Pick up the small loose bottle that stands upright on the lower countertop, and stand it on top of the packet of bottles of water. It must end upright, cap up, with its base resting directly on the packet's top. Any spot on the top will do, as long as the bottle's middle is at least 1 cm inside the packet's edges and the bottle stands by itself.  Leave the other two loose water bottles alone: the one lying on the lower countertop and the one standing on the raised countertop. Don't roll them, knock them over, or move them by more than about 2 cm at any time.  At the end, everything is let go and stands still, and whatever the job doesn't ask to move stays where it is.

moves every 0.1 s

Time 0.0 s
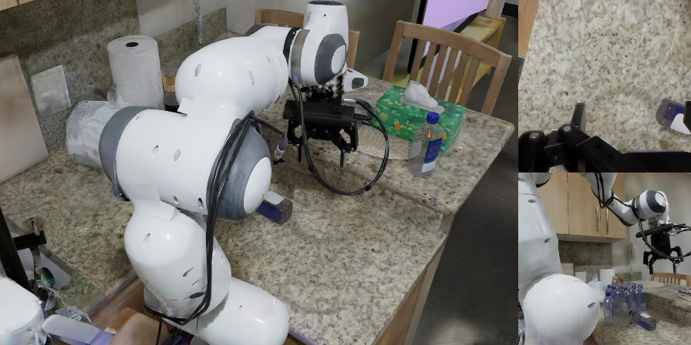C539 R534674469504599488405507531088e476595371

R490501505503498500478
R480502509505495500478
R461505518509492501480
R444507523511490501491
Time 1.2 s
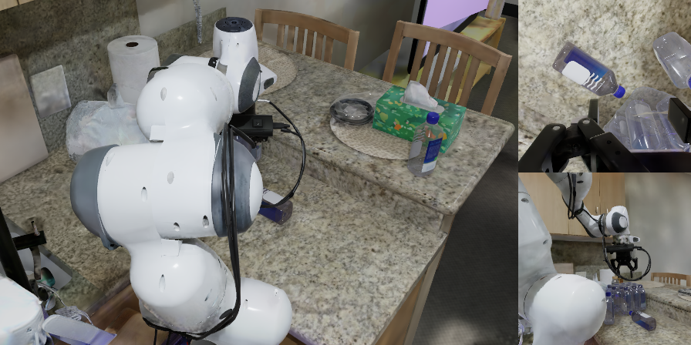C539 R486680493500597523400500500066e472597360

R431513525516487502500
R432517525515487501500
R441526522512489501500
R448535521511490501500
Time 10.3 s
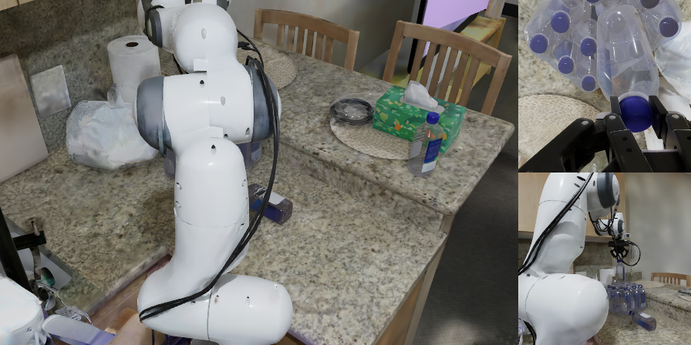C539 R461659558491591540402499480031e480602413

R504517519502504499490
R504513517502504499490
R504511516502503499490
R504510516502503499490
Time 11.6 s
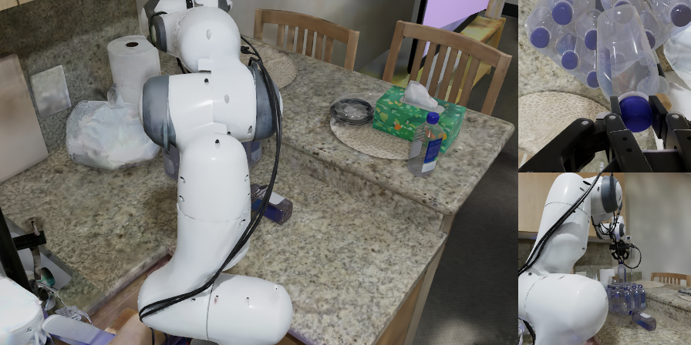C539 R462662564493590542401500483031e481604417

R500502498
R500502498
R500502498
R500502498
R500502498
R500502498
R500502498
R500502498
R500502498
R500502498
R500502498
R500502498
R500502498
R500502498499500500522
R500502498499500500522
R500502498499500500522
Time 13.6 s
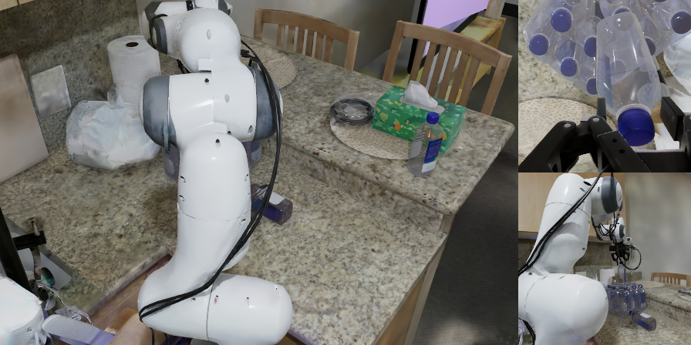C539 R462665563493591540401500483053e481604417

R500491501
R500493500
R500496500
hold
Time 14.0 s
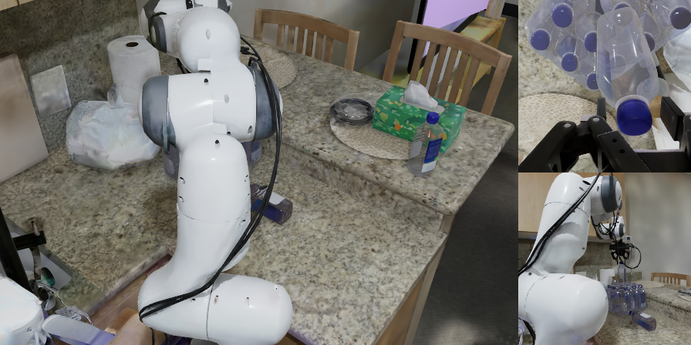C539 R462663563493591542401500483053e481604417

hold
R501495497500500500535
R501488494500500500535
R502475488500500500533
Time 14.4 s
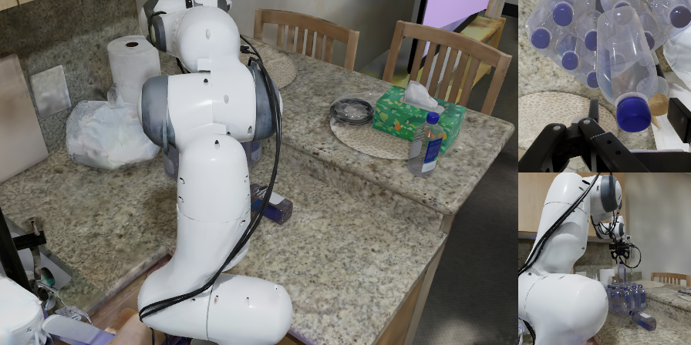C539 R462661563493590542401500483070e481603416

R503465482499500500523
R504458478499500500513
R505454476
R504461478
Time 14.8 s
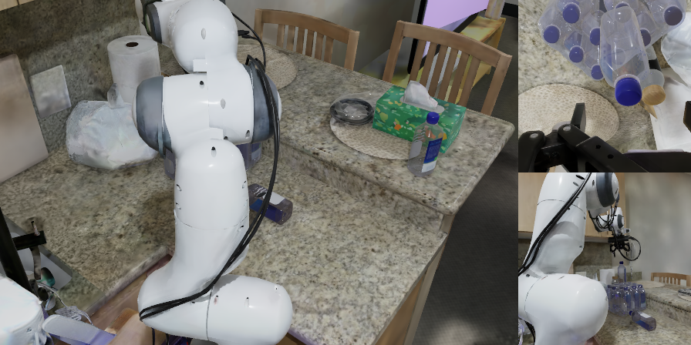C539 R463651559495590542401502484088e480601411

R503468481
R501482488
R500493493499498502500
R499500497499498503500
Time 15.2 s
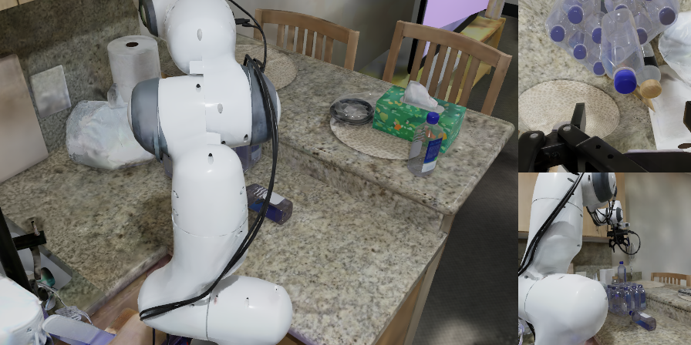C539 R464642554495590543401502485088e479600407

R499503499498498503500
R500503499498498502500
R500503499
R500502501
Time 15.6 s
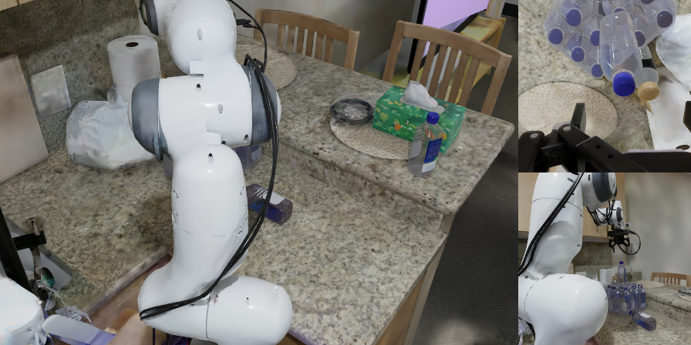C539 R464642553494591542401501484088e480600407

hold
R499501502
R499501502
R499500502
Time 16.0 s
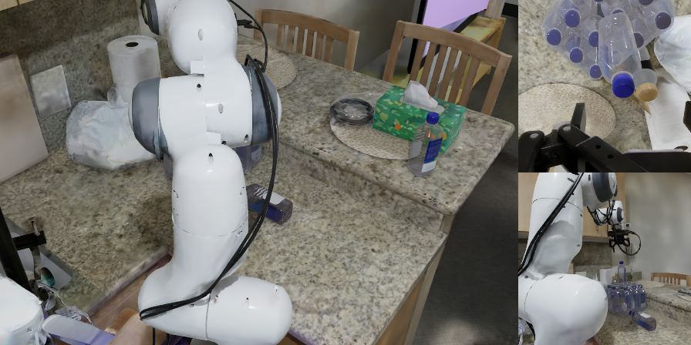C539 R464643553493591541401500483088e480600407

R499500502
hold
hold
hold
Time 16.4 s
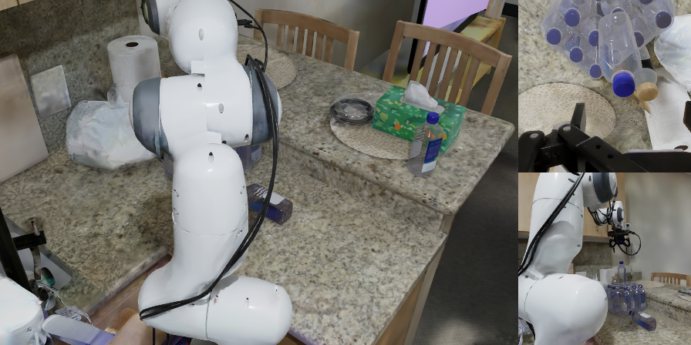C539 R464643554493591541401500483088e480600408

hold
hold
hold
hold
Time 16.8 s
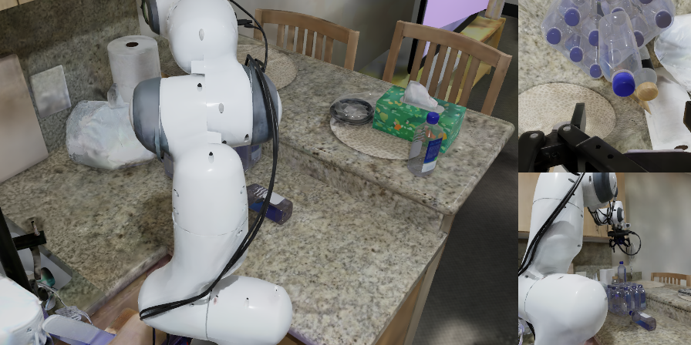C539 R464642554493591541401500483088e480600408

hold
hold
hold
hold
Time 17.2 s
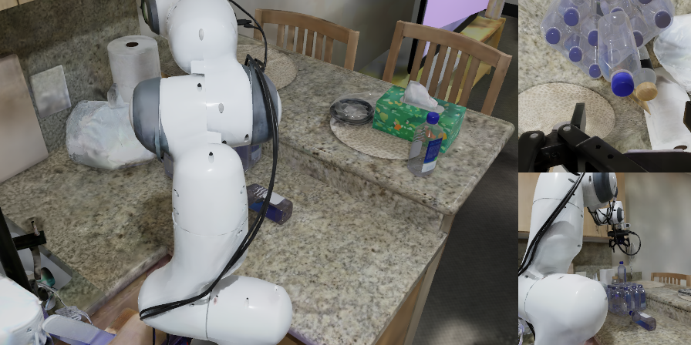C539 R463642554493591541402500483088e480600408

hold
hold
hold
hold
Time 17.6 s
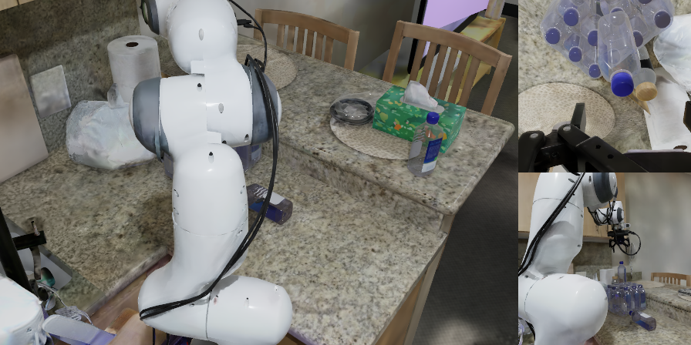C539 R463642554493591541402500483088e480600408

done
